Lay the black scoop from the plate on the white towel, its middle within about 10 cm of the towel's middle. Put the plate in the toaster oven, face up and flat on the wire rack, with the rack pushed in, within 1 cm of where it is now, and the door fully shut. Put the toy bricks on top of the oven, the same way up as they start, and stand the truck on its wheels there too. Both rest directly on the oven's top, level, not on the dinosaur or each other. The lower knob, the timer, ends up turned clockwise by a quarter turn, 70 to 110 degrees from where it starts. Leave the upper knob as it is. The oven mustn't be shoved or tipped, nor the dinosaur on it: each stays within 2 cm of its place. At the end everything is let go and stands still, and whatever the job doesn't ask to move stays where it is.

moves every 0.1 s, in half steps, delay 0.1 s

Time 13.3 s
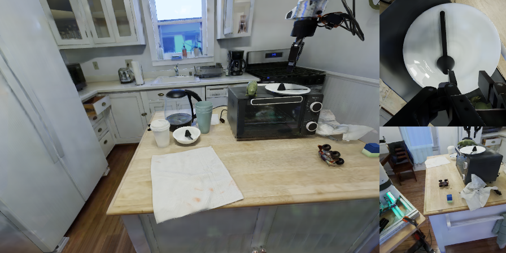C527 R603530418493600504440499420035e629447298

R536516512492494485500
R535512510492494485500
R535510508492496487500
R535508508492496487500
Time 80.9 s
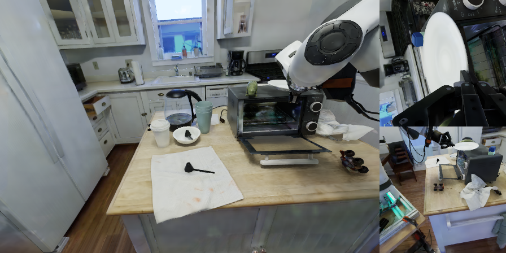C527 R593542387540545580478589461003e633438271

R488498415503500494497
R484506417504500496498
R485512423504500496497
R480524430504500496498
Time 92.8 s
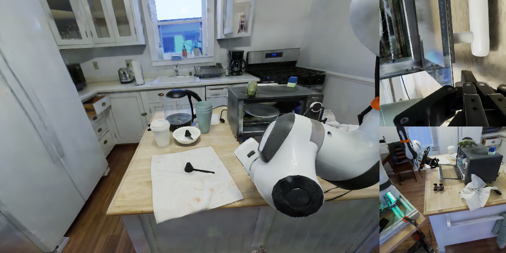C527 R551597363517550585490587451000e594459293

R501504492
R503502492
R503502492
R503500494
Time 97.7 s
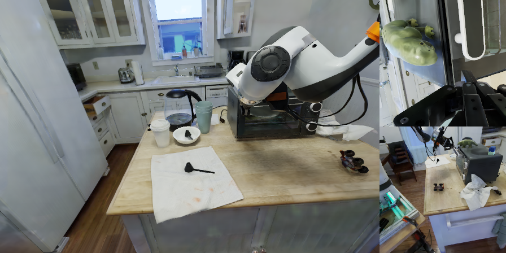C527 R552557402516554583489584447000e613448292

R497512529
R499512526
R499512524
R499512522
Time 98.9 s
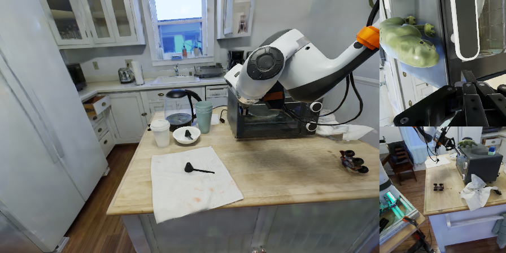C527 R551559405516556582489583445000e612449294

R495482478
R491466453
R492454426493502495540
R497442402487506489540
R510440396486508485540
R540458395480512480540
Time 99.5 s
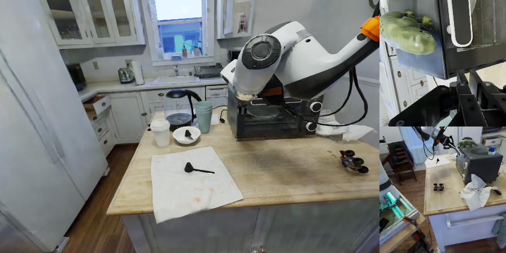C527 R547554398518561577490579440020e613448291

R569480397475516475540
R573494415477514478540
R582508426477514478540
R591518431477514476540
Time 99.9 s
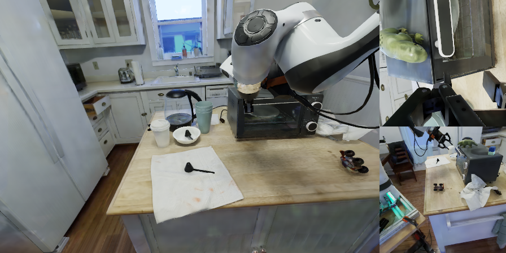C527 R553554389528568567492572431054e616445286

R593524435477514476534
R598528438475514477526
R602530440475514477518
R602528442475514479509
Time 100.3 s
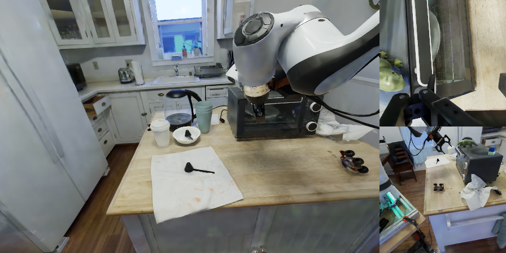C527 R564560383539574556494562422088e616445286

R604528442473516477500
R606530439473516477500
R598528442473514477500
R596530443473514477500
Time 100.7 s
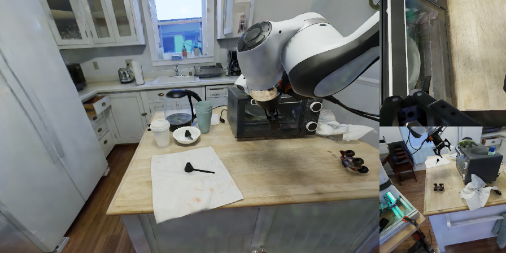C527 R576566377549577542493551414089e617445287

R598534440471516475500
R590532445473516477500
R590534445471516477500
R592534445471516477500
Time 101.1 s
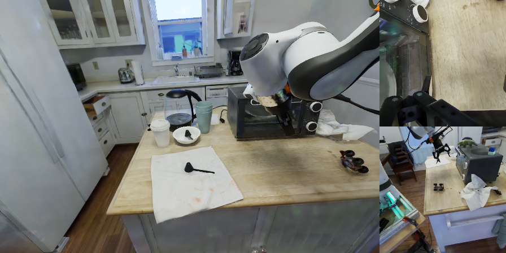C527 R587572371558577527492539408089e617446289

R587530448473514477500
R589530447471514477500
R591532447471516475500
R585528450473516477500
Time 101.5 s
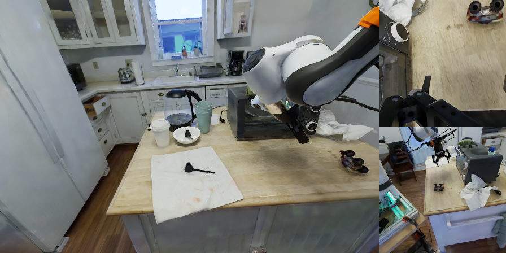C527 R598578366566574512488525404089e615448293

R587530452471516477500
R586532456471514475500
R582530458473514477500
R561518467480512480500
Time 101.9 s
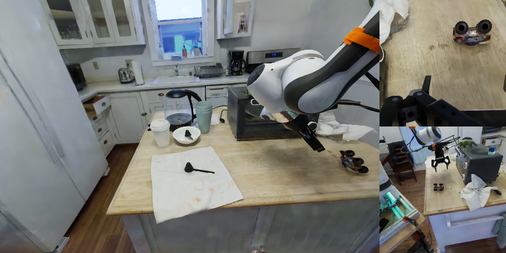C527 R610585361572569497484513402089e614451299

R551514472484510482500
R545508475486508483500
R543504475486508485500
R541502475488508485500
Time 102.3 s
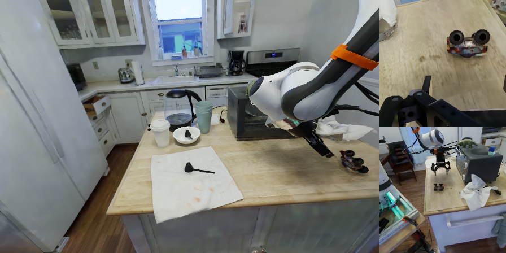C527 R616589359575565489481506402089e613455303

R538500478490508487500
R532496480492506487500
R528494481493506489500
R528492481493506489500
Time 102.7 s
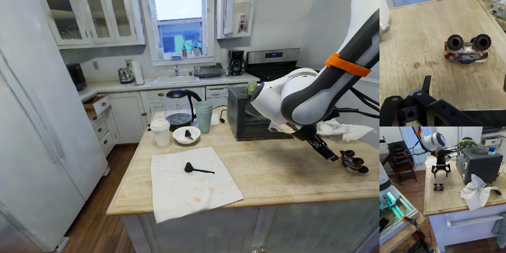C527 R620592358577563485479502402089e612457306

R528492481493506489500
R526490481493504489500
R522488481495504489500
R516484482497504490500
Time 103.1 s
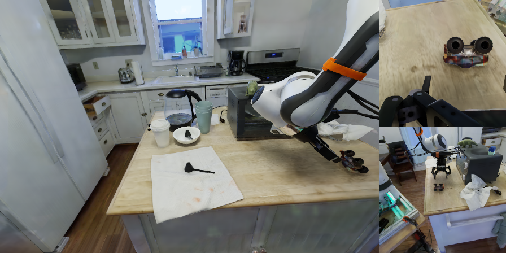C527 R622593357577561482478500402089e612458308

R512482484499504490500
R510480485499502492500
R512478484499502492500
R512480484499502492500
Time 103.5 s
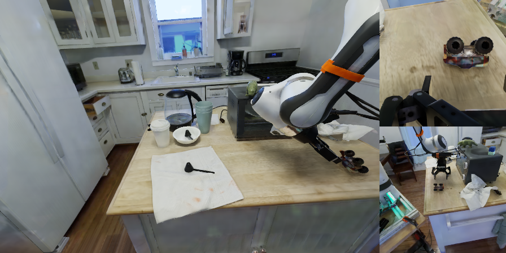C527 R622593357578560481477499403089e611458308

R509482487499502494500
R505486489
R501488492
R497490494
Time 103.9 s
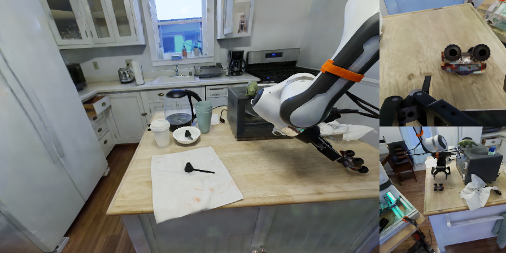C527 R624592356579558480477499403089e611458308

R497492494
R497496494
R499498494
R501500494
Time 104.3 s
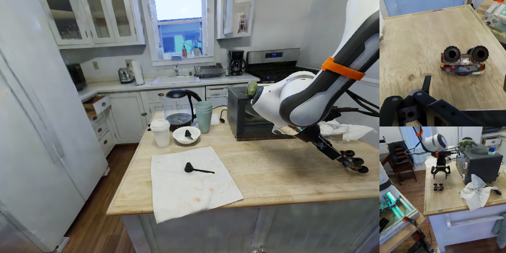C527 R623591356579558480477499403089e612458307

R502502496
hold
hold
hold
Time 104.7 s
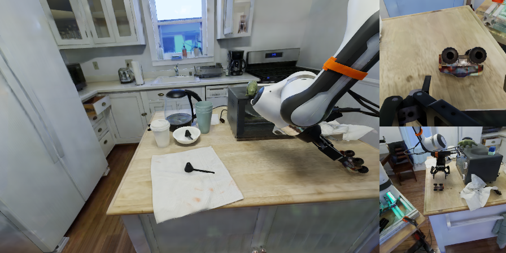C527 R624591355579558480476499403089e612457307

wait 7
R502506504
R504510504
R508514501
R514516500
R524522499
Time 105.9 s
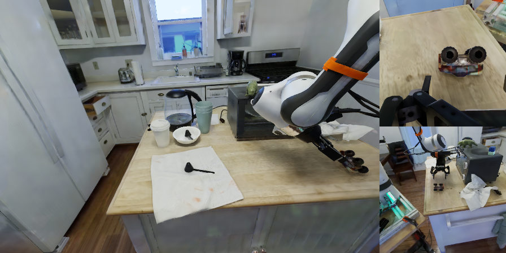C527 R623591354579558480476499403089e612457307

R532526498
R540530499
R542532501
R545532503
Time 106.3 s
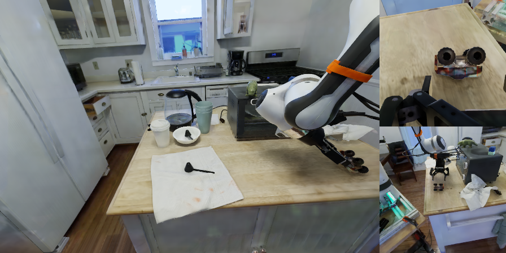C527 R626594353579558480476499403089e612457307

R543532505
R535528508
R531526508
R529524509
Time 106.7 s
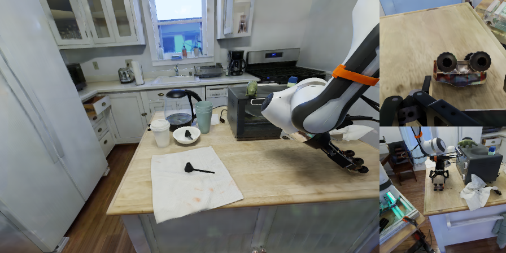C527 R630597352578558479475499403089e613458308

R527522509
R529522509
R529522509
R527522509
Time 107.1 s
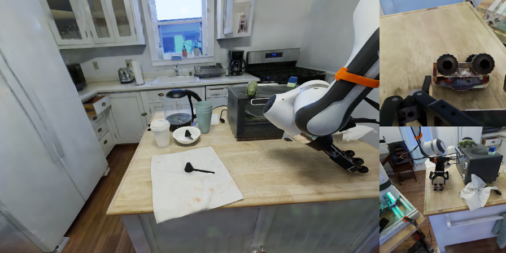C527 R632598351578558480475499403089e613458309

R525520509
R521518512
R518514512
R516514512
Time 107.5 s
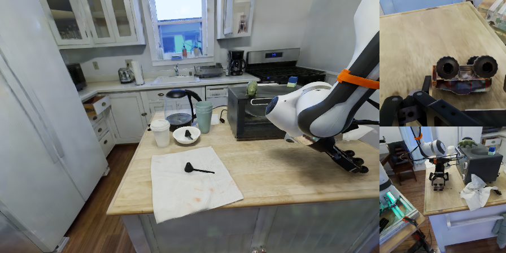C527 R634599351578558479475499403089e613458309

R516512512
R516512512
R513512511
R509508507500500498460
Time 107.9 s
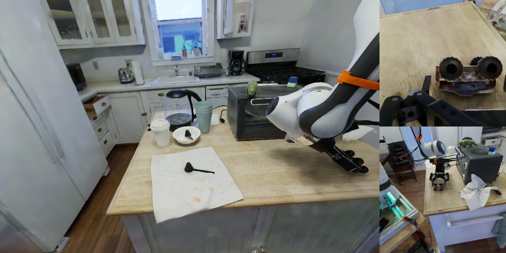C527 R635600352579558480476499403089e613459310

R503504506500500498460
R498502504500500498460
R495498507502500500460
R494498505502500500460
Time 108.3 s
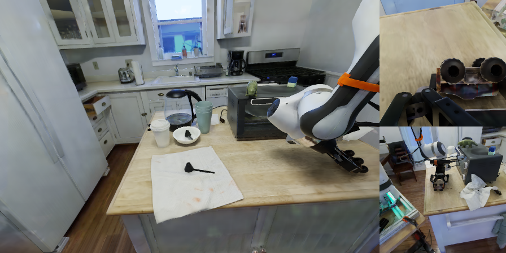C527 R636601352579558480476499403076e613459311

R496498502500500500460
R496500500500500500460
R498500500
hold
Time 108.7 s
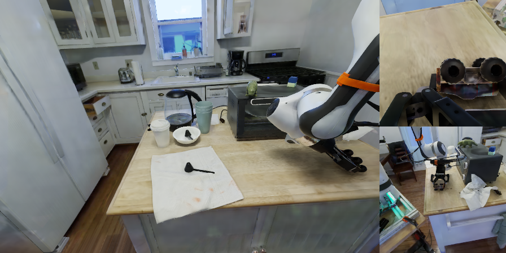C527 R636601353579558481476500403076e614459310

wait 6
R500470498
R498442498502500500490
R498418502517506504490
R499398506531510508490
R499392510542516513490
R503392510548518515490
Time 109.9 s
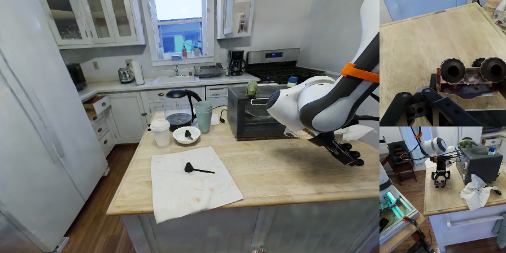C527 R634592356577562484473510404076e617454305

R506400515550518516490
R505412522552516518490
R503420530553516520490
R502426534553516520490
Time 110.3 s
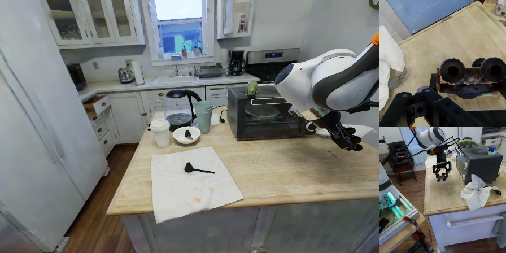C527 R633580362572570494463530412076e623446294

R503428540553516520490
R503430542553516520490
R501434544553516520490
R501434546553516520490
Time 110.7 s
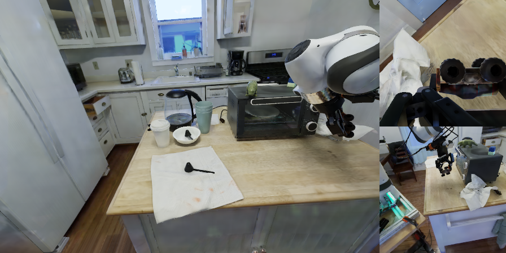C527 R631570370565575507453548426076e629442286

R503436546553516522490
R503436546551516522490
R505438544551516522490
R505438542551516522490
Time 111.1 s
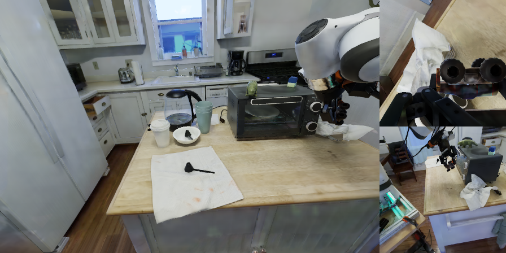C527 R630562379560577521442560444076e633440280

R503438540551514524490
R502438538551514524490
R504438538551514524490
R504440538549514525490
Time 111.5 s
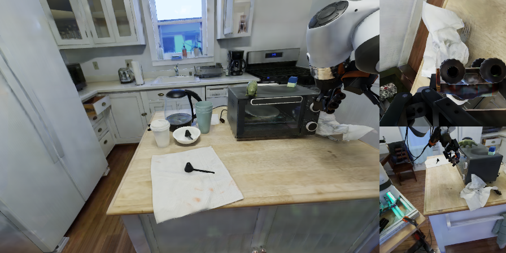C527 R628554388554576537432565465076e636438275

R502442538549512527490
R500442538549512527490
R501444540550512528490
R501446540548512529490
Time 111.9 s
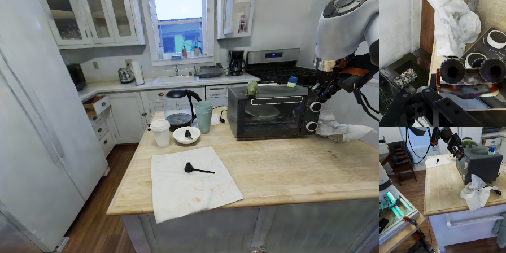C527 R627546396548571552423562487076e638438272

R499448544548512529490
R498448549546512529490
R494448555546510529490
R491448561546510531490
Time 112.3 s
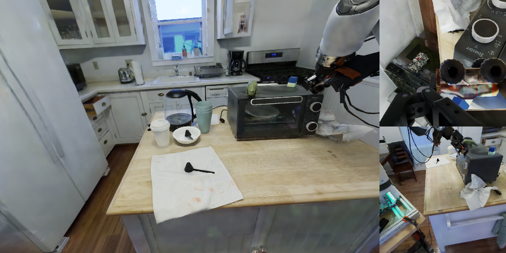C527 R626540403543563565415552505076e639438271

R491454563546510531490
R489464566546510531490
R489478566544510531490
R487488566544508533490
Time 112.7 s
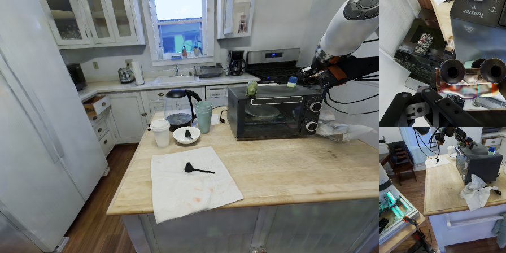C527 R623533412538551577409536521076e639438273

R489504562542508533490
R493514559542508533490
R497528547540508530490
R500534538537510526490
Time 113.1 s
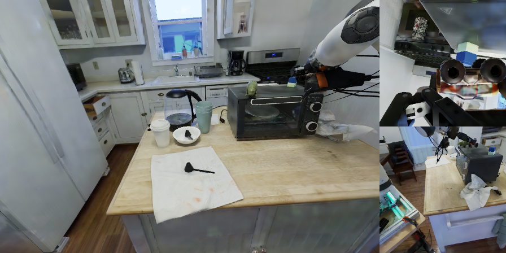C527 R621535419533540585406514530076e636439279

R501524526528506517490
R496520519521504512490
R495514513517502510490
R497504508513502507490
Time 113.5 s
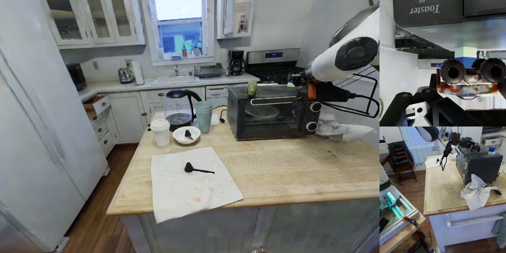C527 R621540422533533589406502534076e633441285

R501506506508502503490
R500506504506500499490
R500504504
R500504504
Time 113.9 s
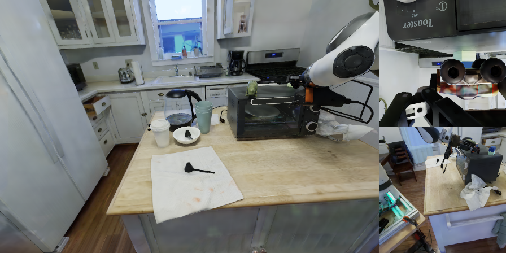C527 R621543422533532589406499535076e632442287

R502506504
R500504504
R500504502
R500502502
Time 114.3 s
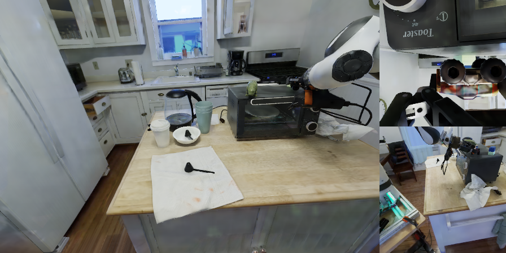C527 R621545422532532589406499535076e632442288

R500500502
R502498504
R502494504
R502492504
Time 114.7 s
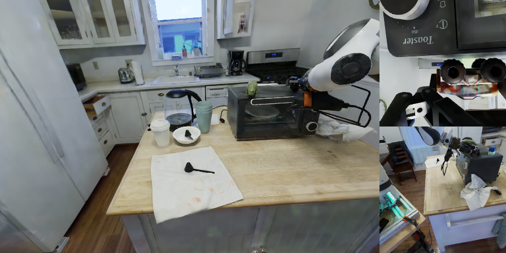C527 R621546422532532589406499535076e632442289

R502490504
R502490504504500498514
R500492502504500498513
R500496500502500498513
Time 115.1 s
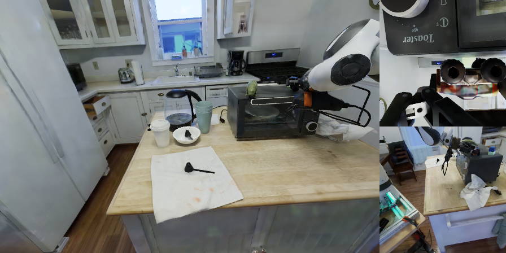C527 R621545423533530589406499535081e631442289

R500498498502500500508
hold
hold
R502502496
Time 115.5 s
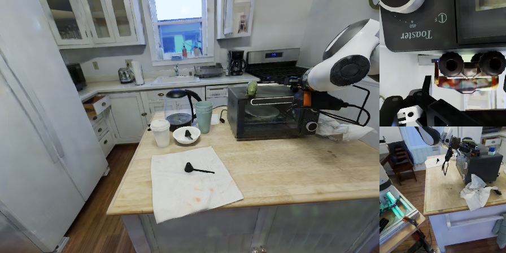C527 R621544423533529590406499534089e631442289

R502504496
R502504496
R502504496
R502502498
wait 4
R491486475
R482472450
R482470450
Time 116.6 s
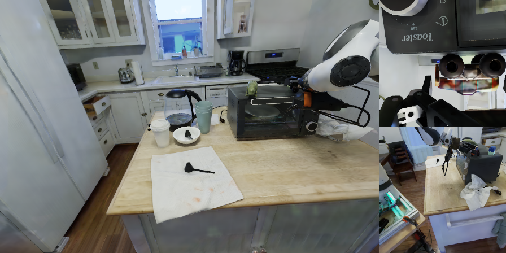C527 R620545421532529590406500534089e632442287

R482458436497500490500
R485450425494500481500
R492452428490496465472
R497454436489494455472
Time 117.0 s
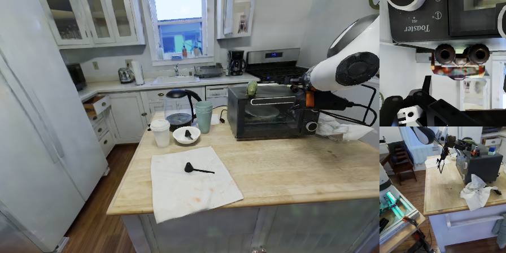C527 R616540414532528590405506532086e633440281

R504460449488492447474
R511464458488494445484
R512468464487494443493
R512470468485494443500
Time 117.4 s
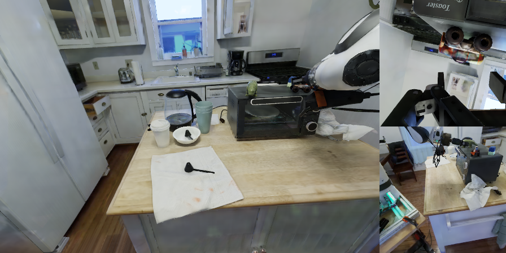C527 R616535409534523591409531526060e635439275

R515470472485492443500
R517470474485492443500
R517470476487492443500
R516472478487490443500
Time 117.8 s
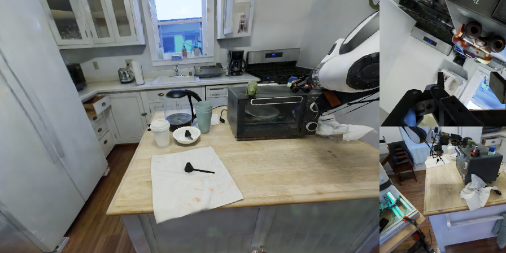C527 R618532406536518592419556520061e636438273

R514472480487488443500
R516474482487488443500
R516474484487488441500
R518476484489490441500
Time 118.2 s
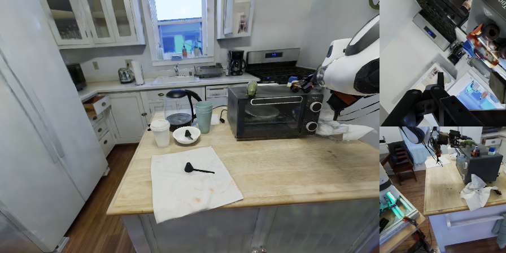C527 R619530405534514593436576512061e637438270

R520478484489490441500
R520480482489490443500
R520484482487488443500
R520486482487488441500
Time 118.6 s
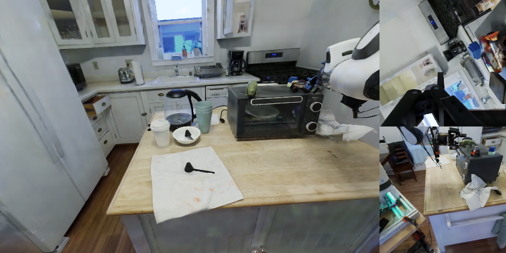C527 R620529403531509595458591505061e638437268

R520488480487490441500
R520490478489490441500
R518496478489490441500
R517500476489490441500
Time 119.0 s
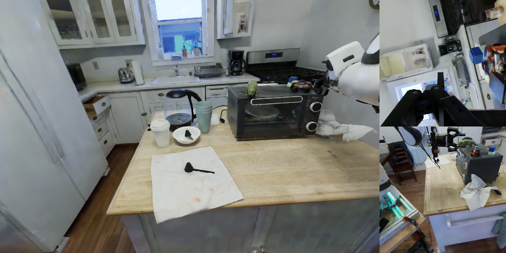C527 R621529401527505596485599499061e639437267

R519506476489490441500
R519508476489490443500
R519514474489490443500
R519520474489490443500
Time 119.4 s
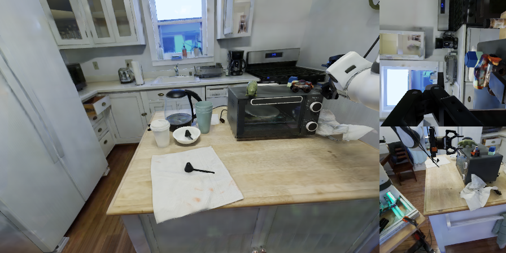C527 R623531398522503597512599494061e639437266

R519528472489490441500
R519534472489490441500
R519546472489490441500
R519556472489492441500
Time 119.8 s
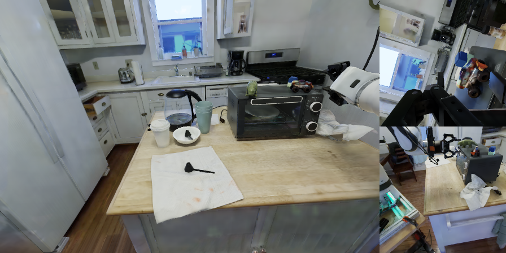C527 R624536394516502599539592491061e639437267

R519570474489492441500
R519580474489492441500
R519590476489492441500
R519598476489492441500
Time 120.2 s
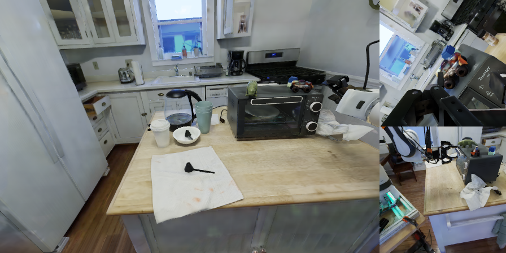C527 R625546389511502599563577491061e637438273

R517574486491496457500
R515578488491496459500
R515582488491494455500
R515568492492496463500
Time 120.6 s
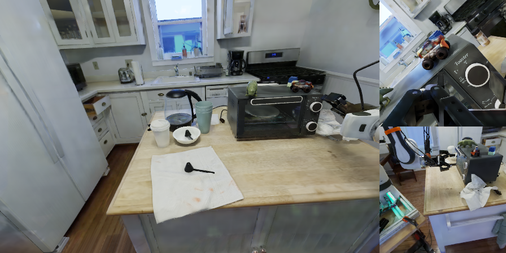C527 R625556386507504600578562492061e633441283

R519580490491496459500
R521586492491496453500
R522568495493498460500
R524574499491498459500
